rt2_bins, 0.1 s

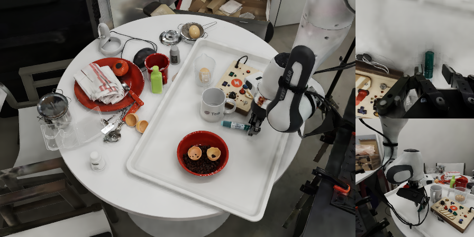R 442 -55 31, 13 4 -99, -24 97 1, 40. Camera 321 713 1148, 26 -51 -82, -89 -45 -1

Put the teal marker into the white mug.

0 128 128 128 128 129 127 255
